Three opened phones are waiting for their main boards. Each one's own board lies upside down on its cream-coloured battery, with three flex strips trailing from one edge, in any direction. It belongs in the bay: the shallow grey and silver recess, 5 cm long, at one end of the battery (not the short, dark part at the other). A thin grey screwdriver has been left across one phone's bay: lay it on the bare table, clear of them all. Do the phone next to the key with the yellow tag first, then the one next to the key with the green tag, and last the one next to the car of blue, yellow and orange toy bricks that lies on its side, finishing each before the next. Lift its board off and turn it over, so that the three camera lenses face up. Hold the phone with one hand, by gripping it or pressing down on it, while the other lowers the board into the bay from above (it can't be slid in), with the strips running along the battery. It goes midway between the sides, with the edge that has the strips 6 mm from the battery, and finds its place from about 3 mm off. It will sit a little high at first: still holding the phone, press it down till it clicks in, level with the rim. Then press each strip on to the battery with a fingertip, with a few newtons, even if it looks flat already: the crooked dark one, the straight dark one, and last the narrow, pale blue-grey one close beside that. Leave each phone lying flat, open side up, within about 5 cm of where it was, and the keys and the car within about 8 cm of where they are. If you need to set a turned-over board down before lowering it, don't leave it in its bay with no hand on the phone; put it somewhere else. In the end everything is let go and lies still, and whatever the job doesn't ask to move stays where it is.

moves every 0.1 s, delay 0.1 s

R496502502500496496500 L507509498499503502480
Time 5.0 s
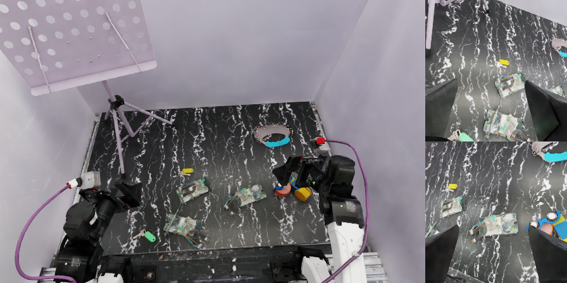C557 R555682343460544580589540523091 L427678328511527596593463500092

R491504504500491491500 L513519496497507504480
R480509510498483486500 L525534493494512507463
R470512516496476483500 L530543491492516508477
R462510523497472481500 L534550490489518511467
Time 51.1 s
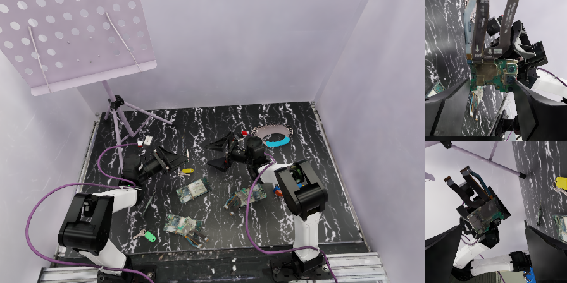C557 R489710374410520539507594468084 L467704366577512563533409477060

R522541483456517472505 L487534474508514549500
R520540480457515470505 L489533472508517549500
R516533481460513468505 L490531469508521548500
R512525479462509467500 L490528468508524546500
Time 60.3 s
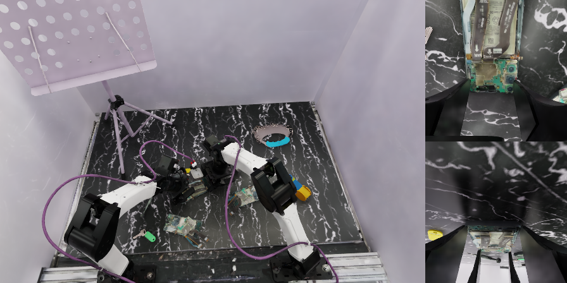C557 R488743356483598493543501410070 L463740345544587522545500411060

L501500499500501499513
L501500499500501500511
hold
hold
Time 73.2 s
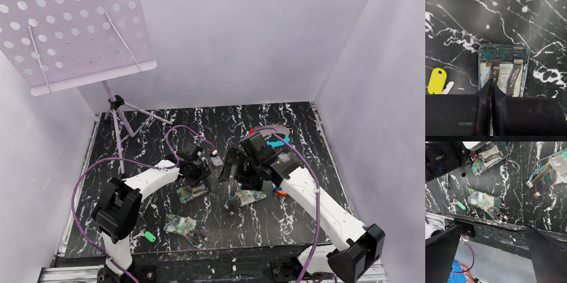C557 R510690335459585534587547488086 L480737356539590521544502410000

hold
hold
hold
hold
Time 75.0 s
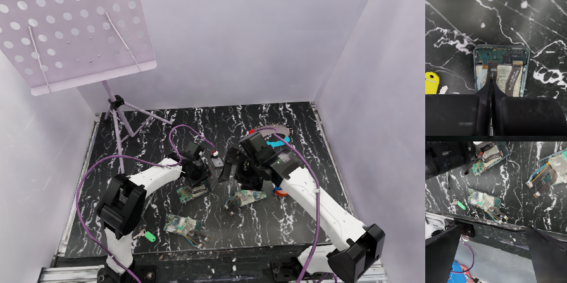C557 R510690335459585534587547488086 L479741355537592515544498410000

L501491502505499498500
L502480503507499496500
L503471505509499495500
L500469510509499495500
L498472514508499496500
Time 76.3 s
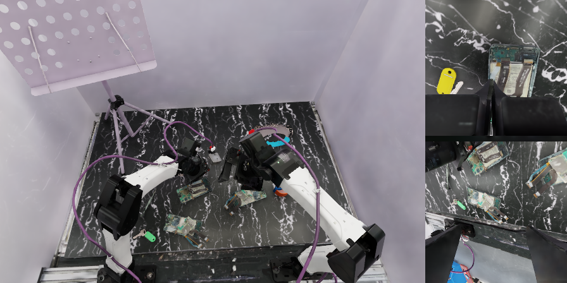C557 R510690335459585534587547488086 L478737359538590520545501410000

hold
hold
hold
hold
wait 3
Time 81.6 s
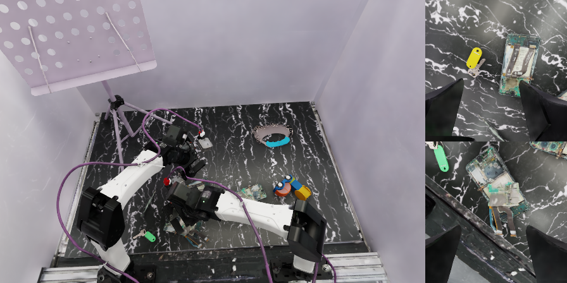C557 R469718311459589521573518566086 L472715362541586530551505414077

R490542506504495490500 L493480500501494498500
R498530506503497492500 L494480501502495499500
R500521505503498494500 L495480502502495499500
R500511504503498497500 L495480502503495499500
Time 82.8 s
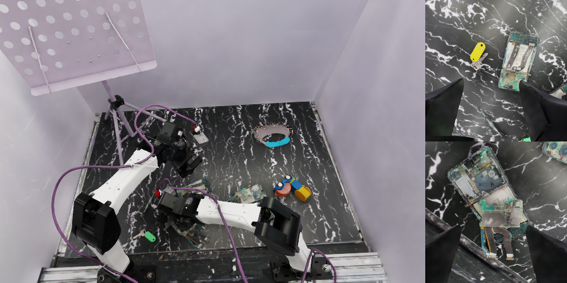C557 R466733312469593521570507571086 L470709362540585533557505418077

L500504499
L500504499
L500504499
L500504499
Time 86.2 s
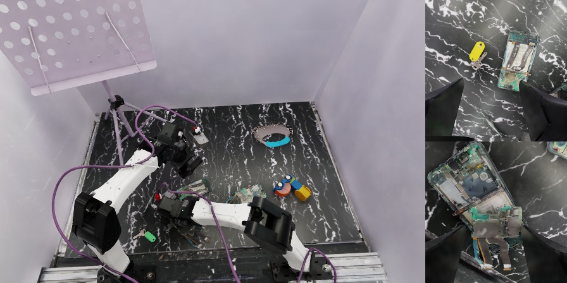C557 R467740312475594522570502571073 L469710362540586533557505418077

R502504497498500499490
R502504496497500499490
R501503496497500500490
R501503496497500500490
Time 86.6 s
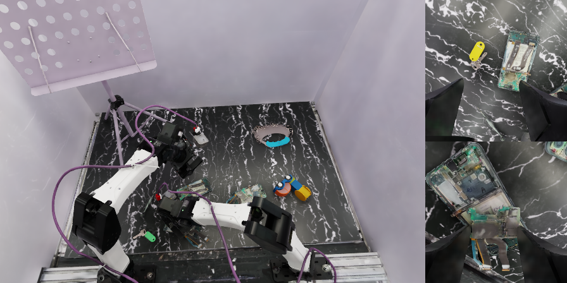C557 R468741312475594522570501571061 L469710362540586533557505418077

R501503496497500499490
R501503496497500499495
R501503496497500500495
R501503496497500500495
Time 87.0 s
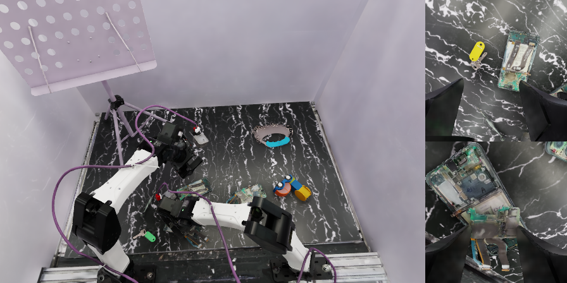C557 R468741312475594522570501571060 L469710362540586533557505418077

R501503496497500499505
R501503495
R501503495
R501503496
R501503496
R501503496
R501503496
R501503496
R501503496
R501503496
R501503496
R501503496
R500497496498500501500 L499499499495498497500
R498490496499500503500 L499498498490496493500
R497476497501499507500 L499494491480492486500
R496463498503498510500 L498486486473489480500
R499450500510491516500 L500475477468487476500
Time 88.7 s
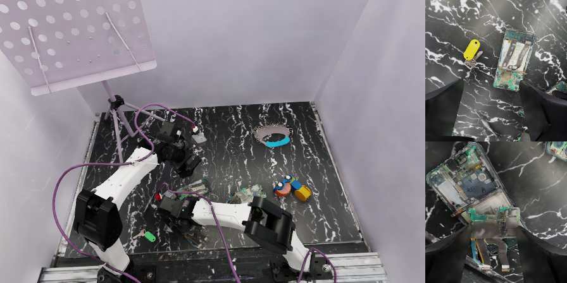C557 R468740312474594522570503572060 L469712361544586526560494420077

R501438503519485520500 L503470467464487474500
R501428509530479525500 L506467457460487474500
R495422513537475528500 L507467452458487474500
R494423518543475529500 L507466451456487475500
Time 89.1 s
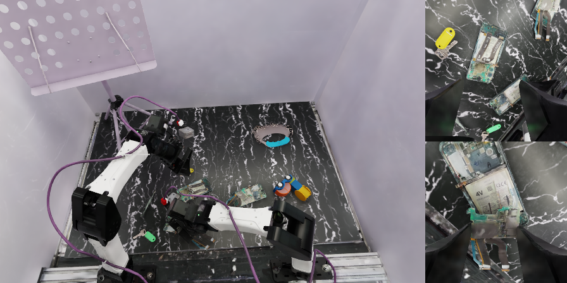C557 R473733308460589523559505581060 L467706355560580510565459435077

R495426522547477528500 L507465451455487476500
R498426525550481526500 L507466452453487478500
R499422526552484526500 L506468453452487479500
R500418526554488526500 L506472455449487480500
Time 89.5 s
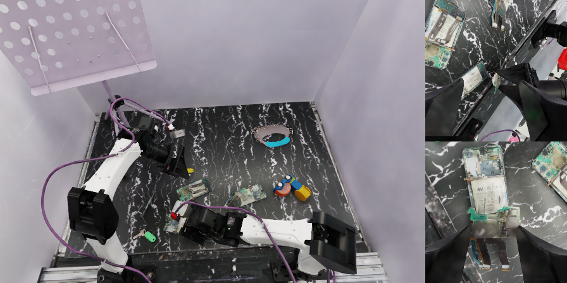C557 R477723309435568535536488592060 L469699345575566492559428463077

R503416526555491526500 L505475458447486482500
R505415525557495524500 L506475464449487484500
R507415525558499522500 L507476469452488485500
R507418523556503519500 L510476472460491488500
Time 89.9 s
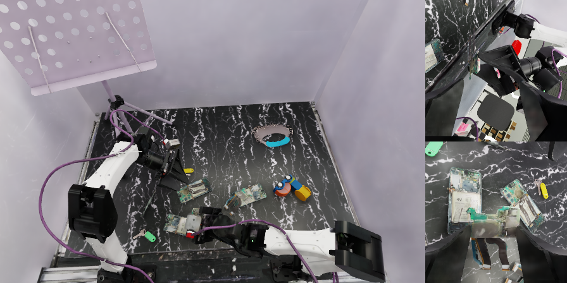C557 R480713312419538545526454585060 L470696334585547478549413503077

R508421521553506517500 L513478473466493490500
R508427518546508515500 L514480478476495492500
R507436515540510513500 L515482480484496494500
R507447512531510510500 L513481487492498495500
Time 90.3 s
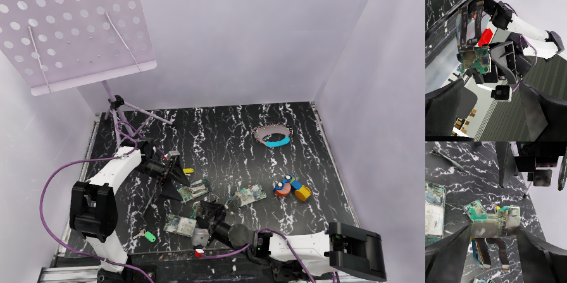C557 R481703315415510552528425560060 L473696328590534472542415532077

R507453510525510510500 L509479492497498495500
R507457508517509510500 L505479497498498495500
R507462507511508510500 L503482497497498495500
R507467506507507509500 L502482496497499495500
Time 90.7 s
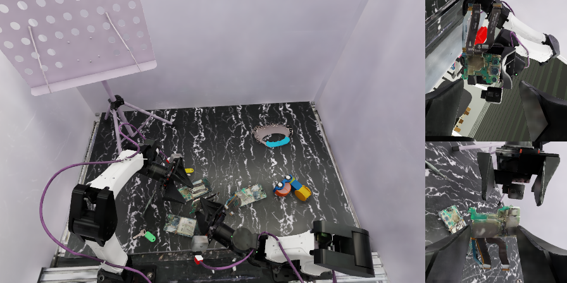C557 R481699316416497555530415543060 L475695326590533472542416534077

R507471506505506509500 L502483495498499495500
R507474506504506508500 L501484495498499496500
R506475505503505508500 L501487495498499497500
R506478505502505507500 L500493496
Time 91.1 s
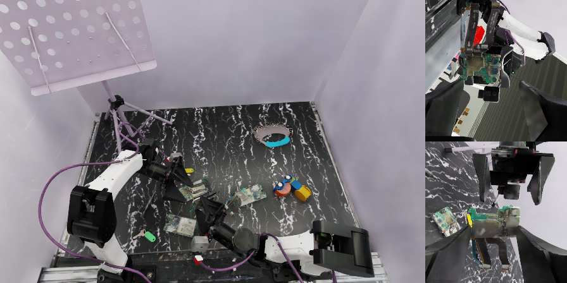C557 R482696317417494556533414539060 L475692326592530473538414535077

R504481503502503506500 L500498498
R502484502501502505500 L500503499
R499490501501501503500 L500504499
R498495500 L500504500
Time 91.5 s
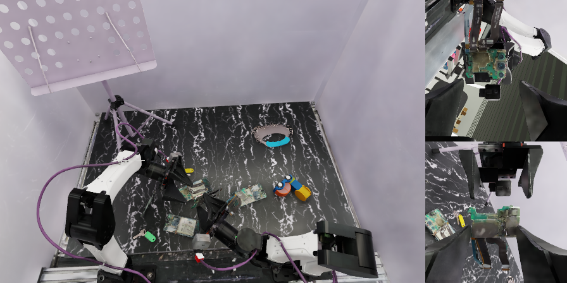C557 R483692318420489559538415536060 L475690325592528473537414536077

R497497500 L500504500
R496497500 L500503501
R496498500 L500503501
R497499500 L500503501
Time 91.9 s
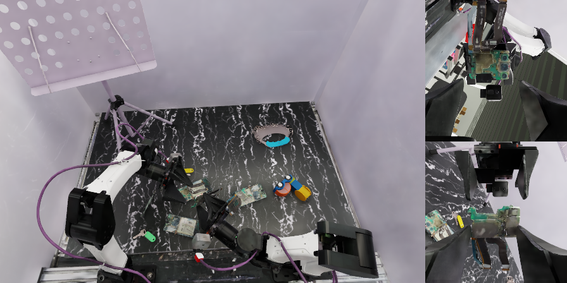C557 R483691318420488559540416536060 L475690325592528473537414537077

R498502499 L500503501
R499503499 L500503501
R499503499 L500503501
R499503500 L500503501
R499503500 L500502501
R499503500 L500502501
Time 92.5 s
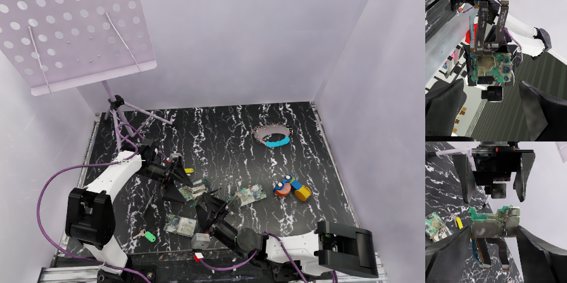C557 R483690318420487559540416536060 L475690325592528473537415537077

R499503500
R499503500
R500502500
hold
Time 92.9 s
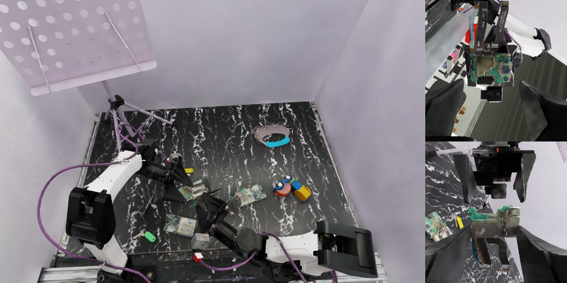C557 R483691318420488559540416536060 L475691325592528473537415537077

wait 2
L502500495
L504499490
L505499487
L504494489
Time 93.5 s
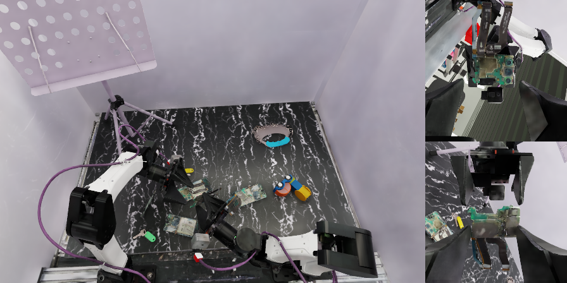C557 R483691318420488559540415536060 L476692324592528471538416539077

L504491492504500499500
L505492494504499499500
L506494493503500500500
L505494494503499499500
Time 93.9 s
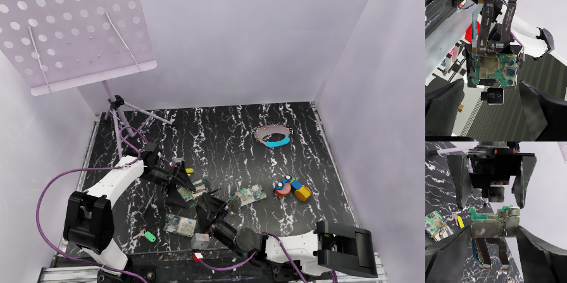C557 R483691318420488559539415536060 L478692321591528471538416539077

L505493495504499499500
L504494495504499499500
L503493497504499499500
L502493498504500499500
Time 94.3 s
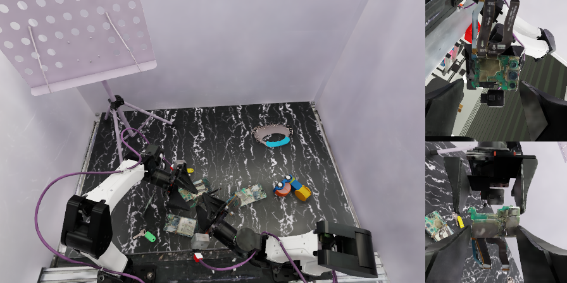C557 R483691318420488559539415536060 L480692319591528471539417540077

L500494500504499499500
L500494499503499499500
L499494499503499499500
L499494498503500499500
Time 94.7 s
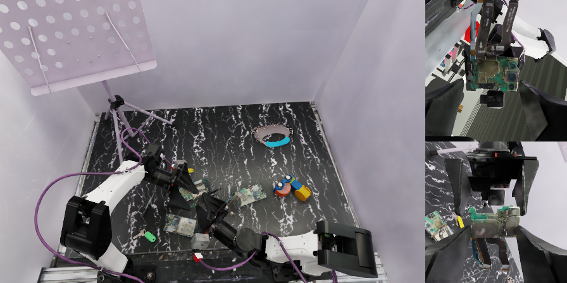C557 R483691318420488559539415536060 L480692320591528471538416539077

L499494498504500499500
L500496499
hold
hold
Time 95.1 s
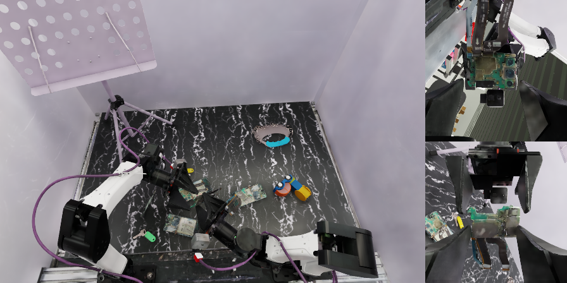C557 R483691318420488559539415536060 L480690319592528472537415537077

hold
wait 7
L499502501499500501495
L499501501499500500495
L500501501499500500490
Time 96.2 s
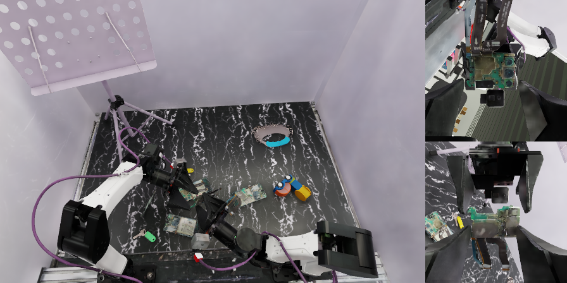C557 R483691318420488559539415536060 L480690319592529472538415536074

L500501500499500500490
L500501501499500500490
L500501500499500500490
L500501500499500500490
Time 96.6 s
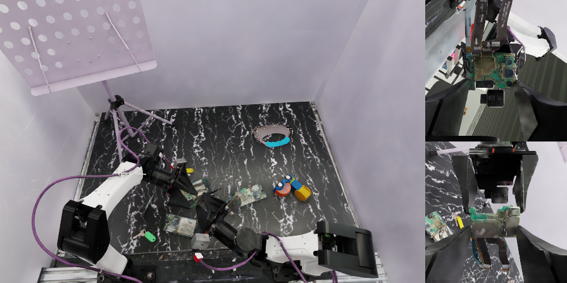C557 R483691318420488559539415536060 L480690319592529472538415536062

L500500500499500500490
L500500500499500500492
L500500500500500500495
hold
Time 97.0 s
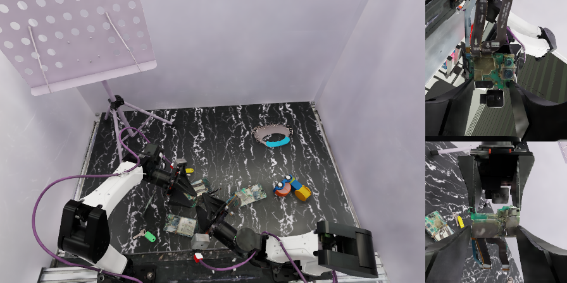C557 R483691318420489559539415536060 L480690319592529472538415537050

hold
hold
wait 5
L500500500500500500527
L500500500500500500527
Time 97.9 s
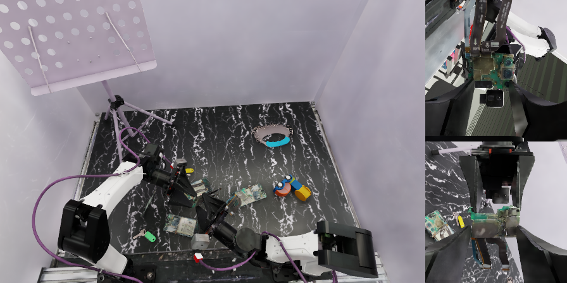C557 R483691318420489559539415536060 L480691319592529472538415537052

L500500500500500500521
hold
R499503500
R499503500
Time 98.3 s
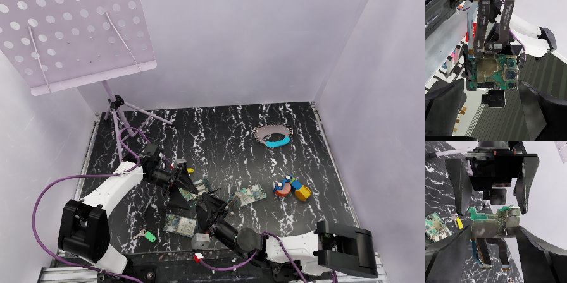C557 R483690318420487559540416536060 L480691319592529472538415537075

R499503500
R500503500
R499503500
R499503500
R500503500
R500503500
R500503500
R500502500
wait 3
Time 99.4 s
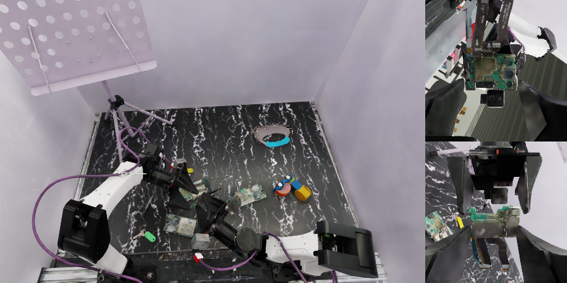C557 R483691318420488559539415536060 L480691319592529472538415537075

hold
hold
L500500499
L500501498
hold
L500501498
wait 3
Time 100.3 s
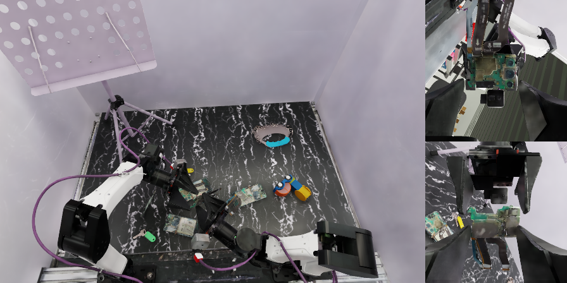C557 R483691318420488559539415536060 L480691319592529472538415537075

hold
hold
hold
hold
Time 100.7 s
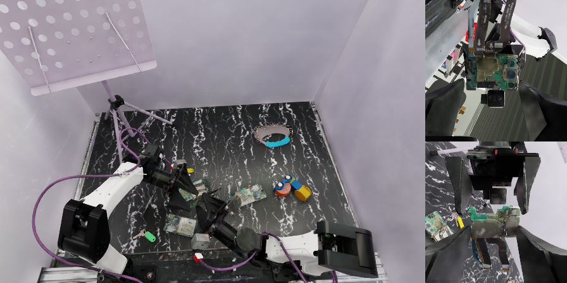C557 R483691318420488559539415536060 L480691319592529472538415537075

L500498500500500500495
L500498500500500500495
L500498500500500500490
L500498500500500500490
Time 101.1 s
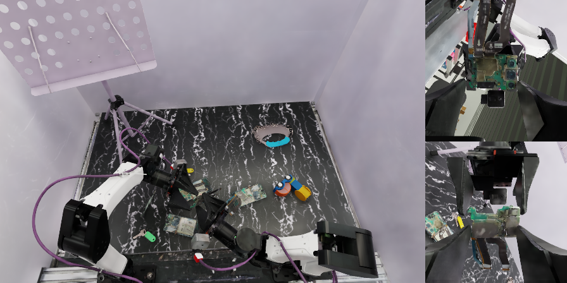C557 R483691318420488559539415536060 L480691319592529472538415537071

L500498500500500500490
L500498500500500500490
L500498500500500500490
L500498500501500500490
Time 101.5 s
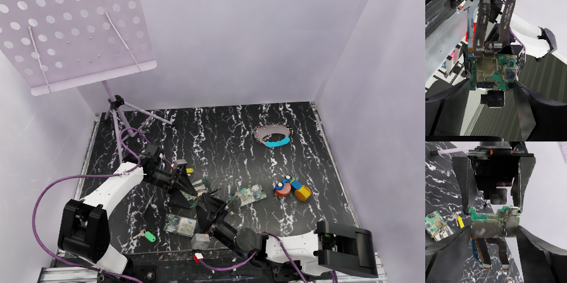C557 R483691318420488559539415536060 L480691319592529472538415537060

L500499500501500500495
L500499500501500500495
L500499500501500500495
L500499500501500500505
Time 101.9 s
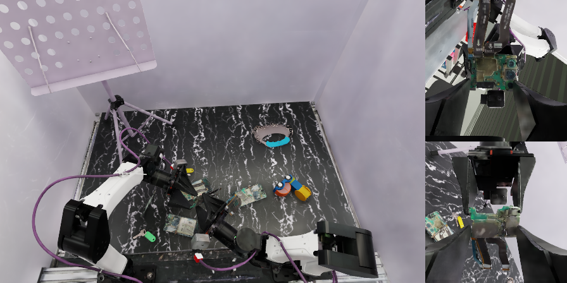C557 R483691318420488559539415536060 L480691319592529472538415537060

hold
hold
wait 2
L500499500500500499514
L500499500500500499510
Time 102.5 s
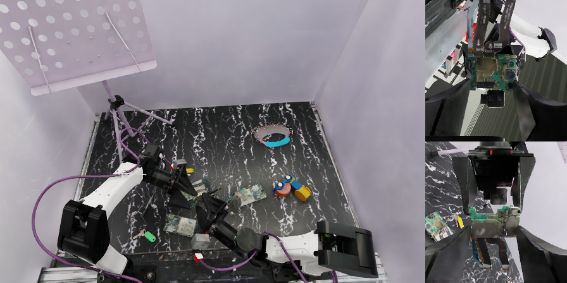C557 R483691318420488559539415536060 L480691319592529472538415537060

L500499500500500500508
hold
hold
hold
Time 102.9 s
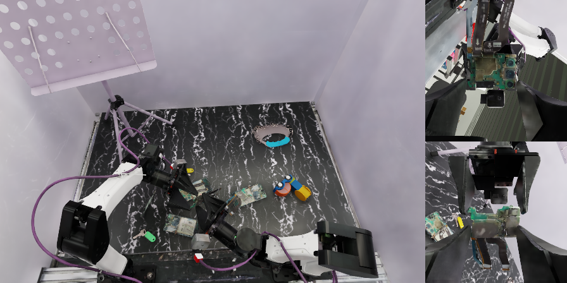C557 R483691318420488559539415536060 L480691319592529472538415537070

hold
L501501499
L502501498500501500500
L502501498
L501501499
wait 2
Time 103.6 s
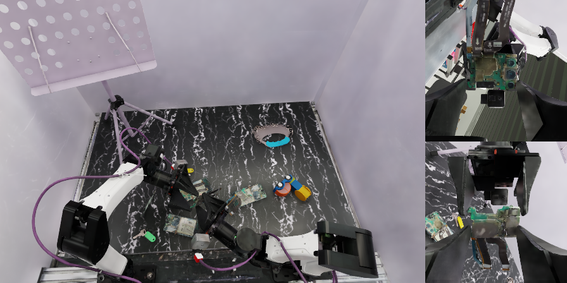C557 R483691318420488559539415536060 L480691318591529471538415536070

hold
hold
L499502502
L499502502
L499502502
L500502502
L500502502
L500502501
L500502501
L500502501
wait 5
